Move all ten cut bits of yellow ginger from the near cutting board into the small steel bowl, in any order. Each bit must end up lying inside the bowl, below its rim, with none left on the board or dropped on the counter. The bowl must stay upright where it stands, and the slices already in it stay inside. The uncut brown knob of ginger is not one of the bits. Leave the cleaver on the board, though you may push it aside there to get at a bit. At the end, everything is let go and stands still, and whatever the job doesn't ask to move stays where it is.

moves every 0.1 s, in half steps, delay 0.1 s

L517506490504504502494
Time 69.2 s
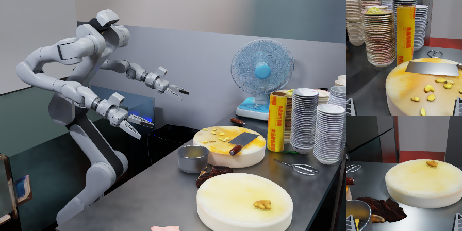C519 R471655634587538467464501407119e328602708 L516653757588536469467499406119e364602812

L533514479507508505494
L545510471513516510488
L548508468521522513492
L544502468522526514492
L538498471522528514495
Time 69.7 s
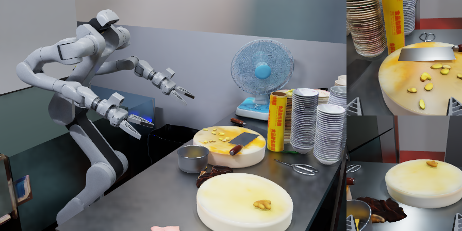C519 R471655634587538467464501407119e328602708 L524658752579549464456507411103e380617818

L538496472523526512493
L536494476523526512495
L536494482520528508493
L525496493517514507500e642412601
L524500499521512511500e660372595
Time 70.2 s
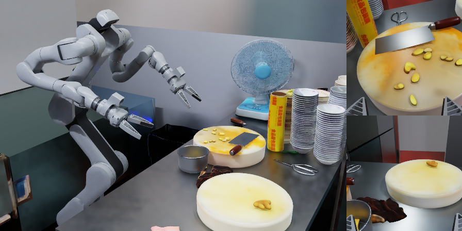C519 R471655634587538467464501407119e328602708 L530660746564564456435514425091e419626831

L523506497527518518500e687344581
L535502499535526521500e713320561
L544498503541530521492e717292535
L554492510542532520492e701262506
L567484517541530515492e663248473
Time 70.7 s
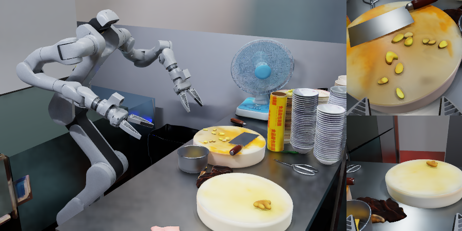C519 R471655634587538467464501407119e328602708 L530665740545579457420514441084e450603842

L564484514536526513500e641340448
L574472516534524508494e625408440
L571470502532528511500e630410429
L573470496534532512494e639390411
L578470494539538516495e646368390
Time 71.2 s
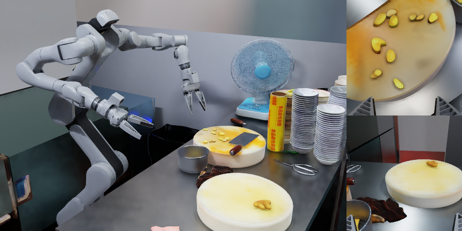C519 R471655634587538467464501407119e328602708 L534671739526591468409512460073e477577834

L582470495544542519492e649364367
L589472500551546519495e645356344
L596476508555548519495e637350317
L604480515558550516500e623348295
L611490520553542509500e595374310
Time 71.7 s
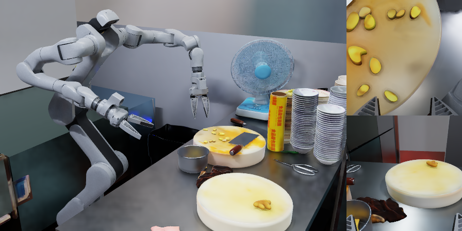C519 R471655634587538467464501407119e328602708 L537676732505597477402501481062e496568817

L609494524543532501500e564404338
L593492511528520496500e536442383
L557494478509510495500
L520512482
L508518492
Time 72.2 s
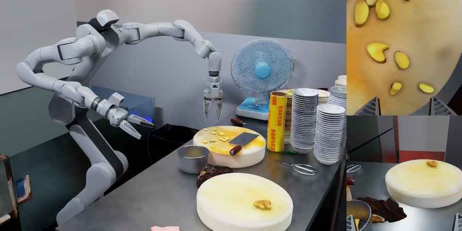C519 R471655634587538467464501407119e328602708 L553679734499600499400499499061e509555791

L503520499
L502518501
L503516499
L503514499
L503512499e502496490
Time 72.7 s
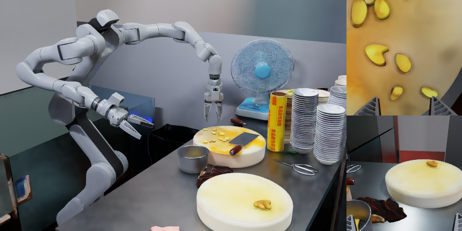C519 R471655634587538467464501407119e328602708 L553683733499600500400499499061e509557789

L503512497e501496487
L507504494
L504502495
hold
hold
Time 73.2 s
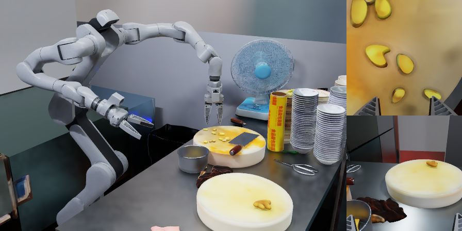C519 R471655634587538467464501407119e328602708 L554685733500600500400500500061e510556787

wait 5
Le499474482
Le496450464
L517482490e491438453
L516486494e489440448
L523484492e486440440
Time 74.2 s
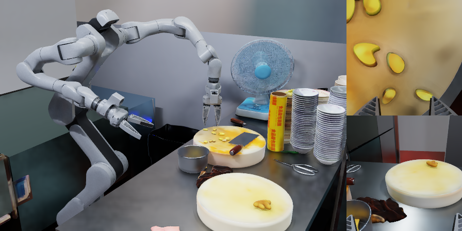C519 R471655634587538467464501407119e328602708 L550688734496600500400496500061e509550781

L529482493499500493500e483444441
L526484500
L521490507
L511498511
L508500508
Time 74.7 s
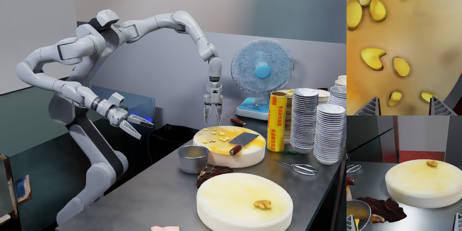C519 R471655634587538467464501407119e328602708 L553685732499600500400499501061e508544774

L504500506
hold
hold
hold
hold
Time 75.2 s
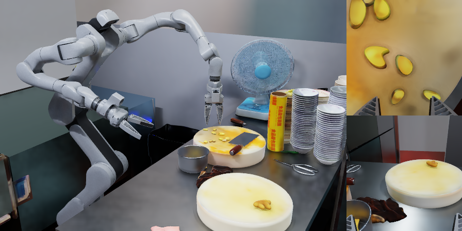C519 R471655634587538467464501407119e328602708 L554685733499600500400499500061e507542773

hold
hold
L503504499500500500483
L505508498500500500483
L504512500499500502493
L500510500
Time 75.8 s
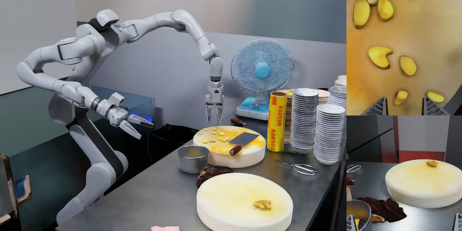C519 R471655634587538467464501407119e328602708 L555686732499600499400499500043e507543772

L501510503502502501491
L501512503502502501491
L502514501
L501514503
L499514502
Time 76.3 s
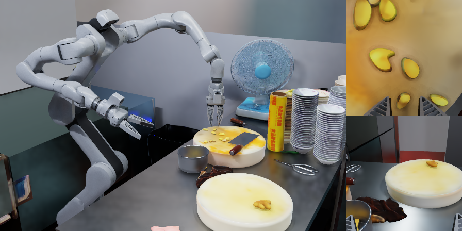C519 R471655634587538467464501407119e328602708 L556687732499600499400499500033e508545771

L499514502
L499514502
L499514502
L499512502
L499510502
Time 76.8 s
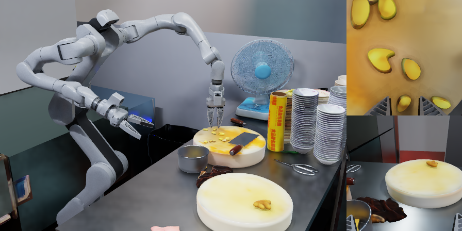C519 R471655634587538467464501407119e328602708 L556690732498600499400498500033e508546770

L500510500
L500510500
L500510500
L499508502
L499508502
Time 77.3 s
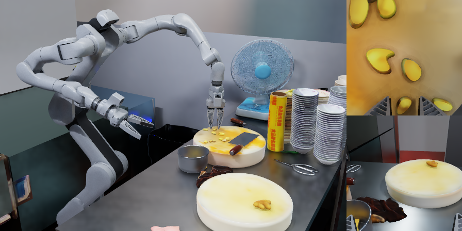C519 R471655634587538467464501407119e328602708 L556692732498600499400498500033e508548769

L499510502
L499510502
L502508501
L500508500
L497510501
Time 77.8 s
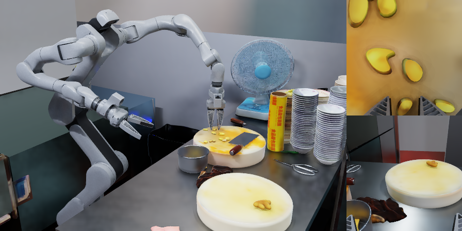C519 R471655634587538467464501407119e328602708 L556693732498600499400498500033e509548769

L497510501
L500508500
L500508500
L497510501
L497510501
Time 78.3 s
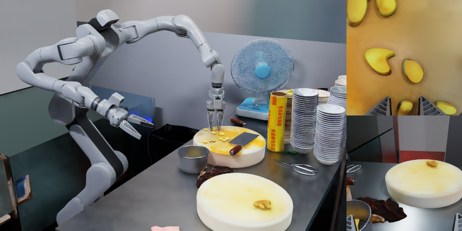C519 R471655634587538467464501407119e328602708 L556694732498600499400498500033e509549769

L500500500
hold
L499498502
L499500502
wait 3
L497500501500500500467
L497500501500500500467
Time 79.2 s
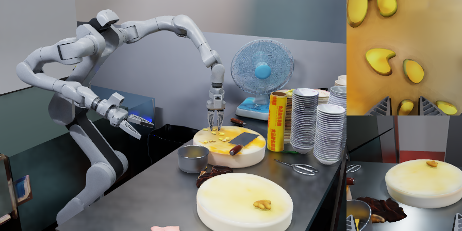C519 R471655634587538467464501407119e328602708 L556694732498600499400498500025e509549769

L500500500500500500484
L500498500500498500484
L500498500500498500484
hold
hold
hold
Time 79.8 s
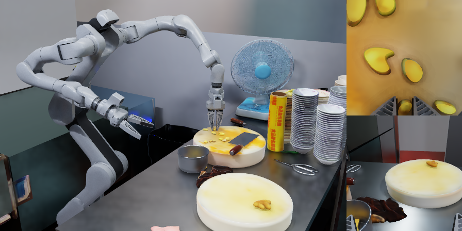C519 R471655634587538467464501407119e328602708 L556694732498600500400498500017e509549769

L497482492
L494466484
L477454447
L459450416497502501490
L450470392496508500490
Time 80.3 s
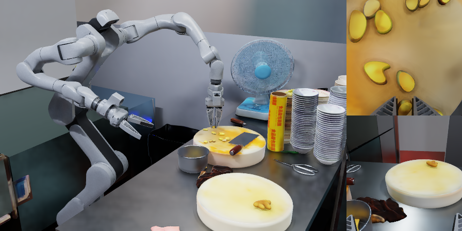C519 R471655634587538467464501407119e328602708 L553687725498600498400498499017e508546767

L444492385492510499490
L435506382488512502490
L433510385488514504490
L435510382486516503490
L437508376484514502490
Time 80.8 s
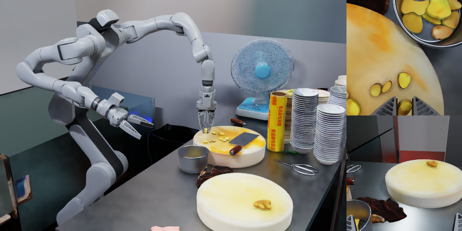C519 R471655634587538467464501407119e328602708 L539684694498599489400499508017e506545757

L437508376486512503490
L436510378488510502490
L445548399493508501490
L453584422
L469596455
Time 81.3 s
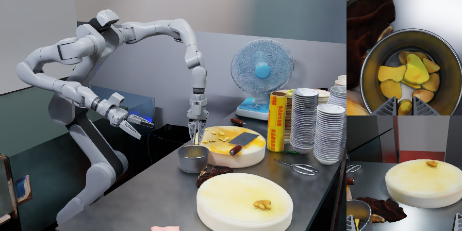C519 R471655634587538467464501407119e328602708 L526689666496598479401499516017e503552744

L481592479
L492568494
L491544496
L495522496500500500514
L498510499500500500513
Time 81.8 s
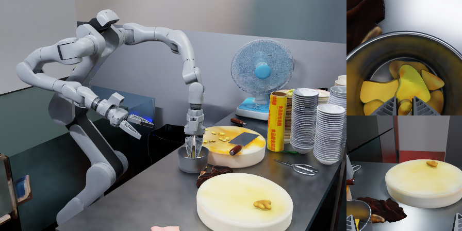C519 R471655634587538467464501407119e328602708 L523704661495598479401499517017e501564736

L500504500500502500512
L498504499
hold
hold
hold
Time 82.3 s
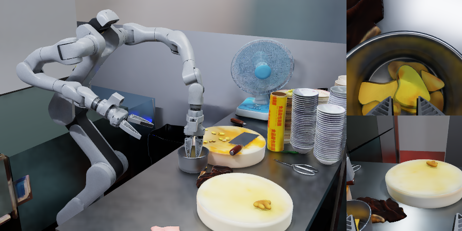C519 R471655634587538467464501407119e328602708 L523705661495598479401499517029e501565736

hold
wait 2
L501480503
L502458505
L508414518
L511384531
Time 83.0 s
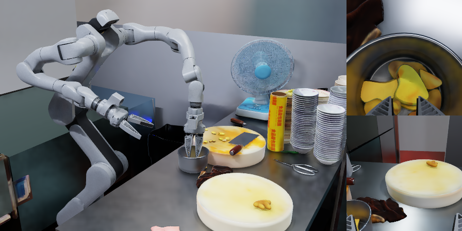C519 R471655634587538467464501407119e328602708 L522700662495598479402498518029e501561739

L530410573503498497500
L540450612505498498500
L544480633512498498513
L545490631512498496513
L542494628515498495516
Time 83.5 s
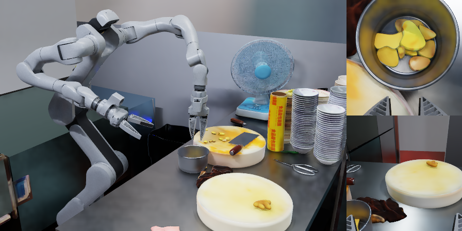C519 R471655634587538467464501407119e328602708 L530687686496599485402498517037e505546755

L540494627517500496511
L540494627514500497507
L539494629512498496500
L537494613507498499500
L533492598
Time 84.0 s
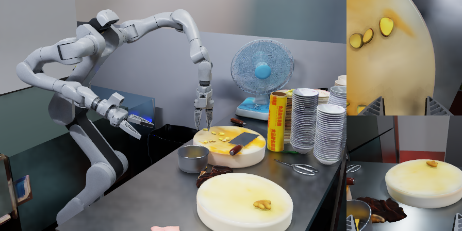C519 R471655634587538467464501407119e328602708 L540688720498600499401499517050e506541768

L522492566
L512492538
L507494514
L503496503
L501496498
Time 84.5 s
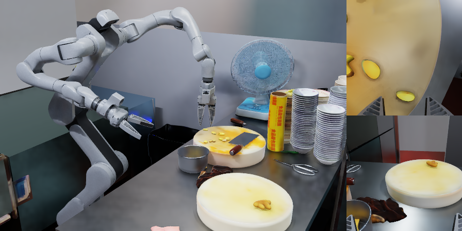C519 R471655634587538467464501407119e328602708 L544687733498600499401498516050e506540777

L501496498
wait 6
L500508500501500498495
L498518499501500498495
L491524501502500501493
L490522502
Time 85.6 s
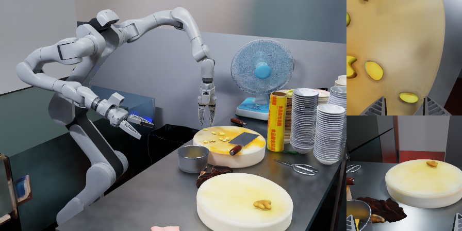C519 R471655634587538467464501407119e328602708 L544688733500600499401500517045e506540777

L495518502
L497512501
L498510499
L498512499
L498514499
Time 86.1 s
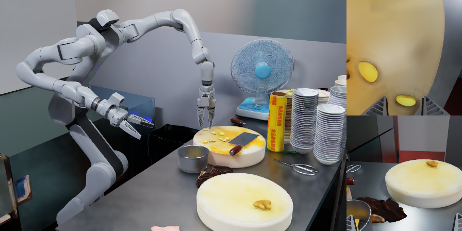C519 R471655634587538467464501407119e328602708 L544692734499600500401499517042e507542776

L496514498
L499512497
L499508497500500500460
L499504497500500500460
L496502498499500502477
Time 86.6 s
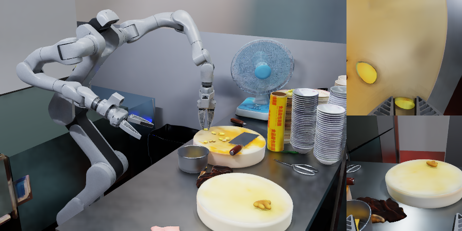C519 R471655634587538467464501407119e328602708 L544693733500600500401500517024e507544775

L496504498499500502477
L498504499500500500477
hold
hold
hold
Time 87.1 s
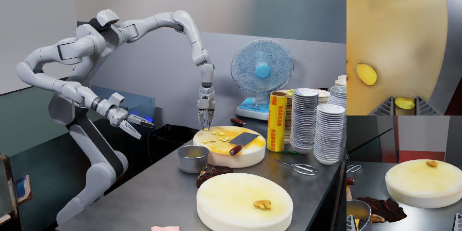C519 R471655634587538467464501407119e328602708 L544694733500600500401500517024e507543775

hold
L494482493
L494466484
L486450440
L477446404498500499490
L473468383494502500490
L472490375491500501490
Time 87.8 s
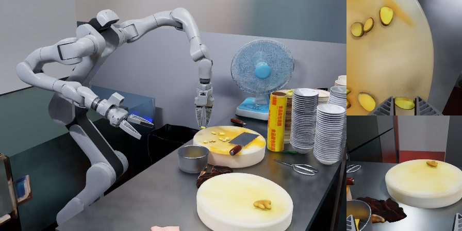C519 R471655634587538467464501407119e328602708 L539685718499600498401499517024e506540769

L465504372488500502490
L463506372488500504490
L463506372486500503490
L463506370486500503490
L461508371488500504490
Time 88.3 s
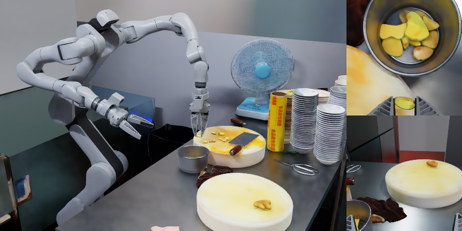C519 R471655634587538467464501407119e328602708 L530684684497599485401499517024e504545753

L462508369490500502490
L466542388
L470576407
L477592447
L486592477
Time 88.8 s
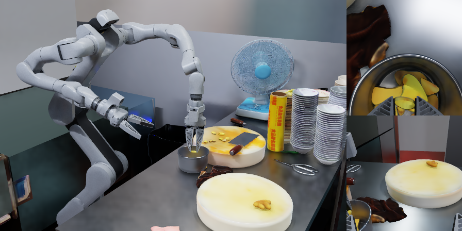C519 R471655634587538467464501407119e328602708 L523693656496598480401499516024e498558734

L494566493
L494542493
L500518496498502499514
L503506499498502499514
L504500500498500499513
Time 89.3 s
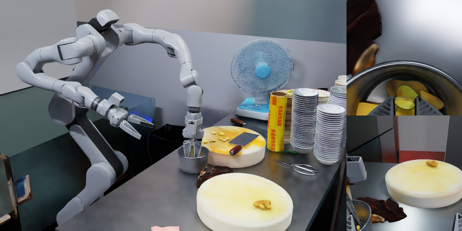C519 R471655634587538467464501407119e328602708 L521705654495598480401499517029e496568729

L504500500
L503498499
hold
hold
L502478501
L503460503
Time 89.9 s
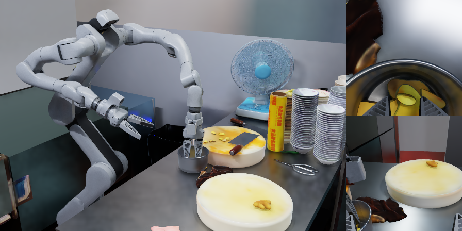C519 R471655634587538467464501407119e328602708 L521705654495598479402499517036e496566730

L513420516503502499500
L519388527505506498500
L541410558511522494506
L558446589517536490506
L562476600517542490507
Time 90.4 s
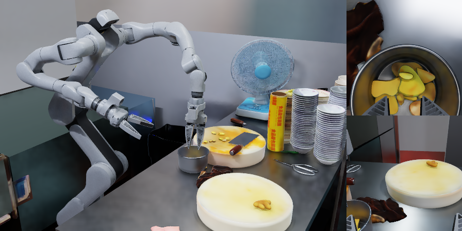C519 R471655634587538467464501407119e328602708 L525688664495599486404499529039e498553735

L558488596519542491505
L553496591514532493500
L548498583509524495500
L537498563505512498500
L523496538
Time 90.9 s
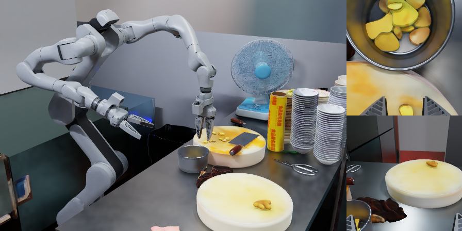C519 R471655634587538467464501407119e328602708 L538687687499600500417499555044e500547741

L514496519
L508496508
L504496502
L504498502
hold
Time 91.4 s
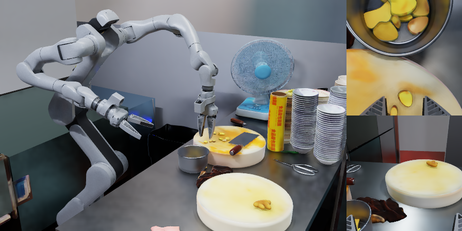C519 R471655634587538467464501407119e328602708 L540687691499600500417499556044e501546743

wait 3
L502508501500500500496
L502518501
L497524501500498500494
L498524499
L497520501
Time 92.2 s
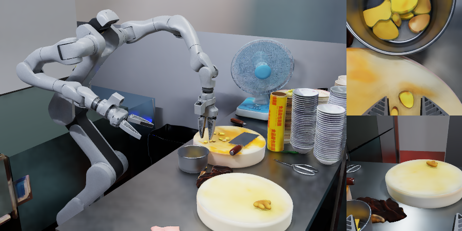C519 R471655634587538467464501407119e328602708 L540689691499600500417499556038e501548743

L499514502
L499512502
L500514500
L500516500
L499516502
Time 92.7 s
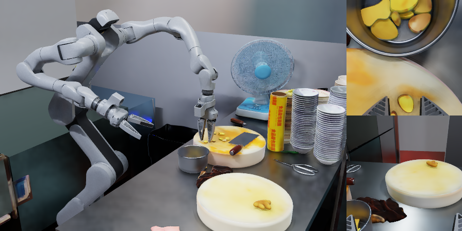C519 R471655634587538467464501407119e328602708 L540692691499600500417499556037e501550742

L499512502
L500508500500500500463
L500506500500500500463
L500504500500500500483
L500504500500500500483
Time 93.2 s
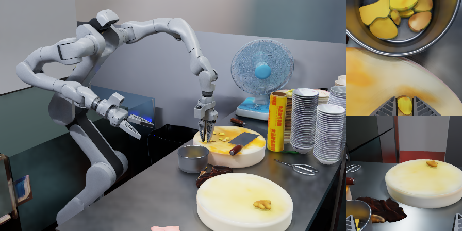C519 R471655634587538467464501407119e328602708 L540693691499600500417499555018e501550742

L500504500500500500483
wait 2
L498484499
L499464497
L477450462495488502490
L454450429487474505490
L445472419482464506490
L446492421482456508490
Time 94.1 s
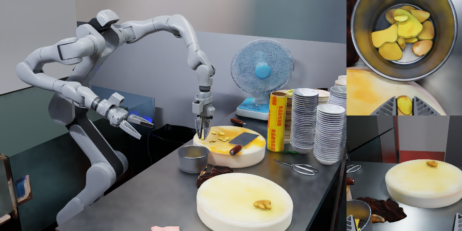C519 R471655634587538467464501407119e328602708 L534685680497600493411501545018e500547742

L449536435483458510490
L453572446485462509490
L470590474492476508490
L480592496500492504490
L488568497
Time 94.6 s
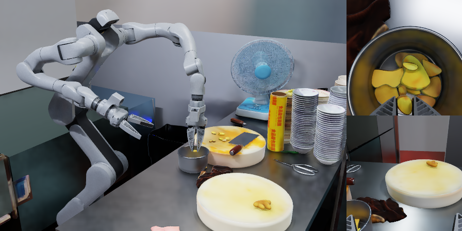C519 R471655634587538467464501407119e328602708 L525696666496598479402500518018e503557742

L491544496
L496520498499500502514
L498506499500500500514
L498500499500500500512
hold
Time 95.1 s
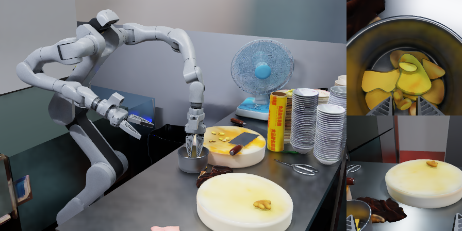C519 R471655634587538467464501407119e328602708 L524704665495598479402499518028e502563739

hold
hold
hold
hold
L501478503
L502456505
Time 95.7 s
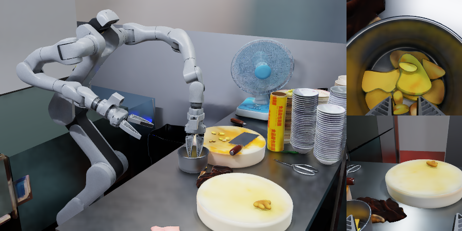C519 R471655634587538467464501407119e328602708 L524703665495598479402499518029e502562740

L516418513501508498500
L529394525502516496500
L550420536505532493505
L555454540506546492505
L548480535506552492506
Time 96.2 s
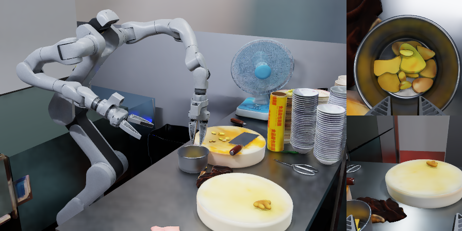C519 R471655634587538467464501407119e328602708 L529687672494599484406500535032e502550744

L541488530508552492505
L540494530508552492506
L538496529508552492500
L540498534508552492500
L542496535508552492500
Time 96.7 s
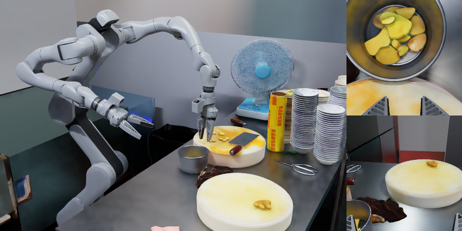C519 R471655634587538467464501407119e328602708 L539686683495600495433501574039e502549743

L550498547507546494500
L559500557506542496500
L547502548503524497500
L532504533500506500500
L516502518
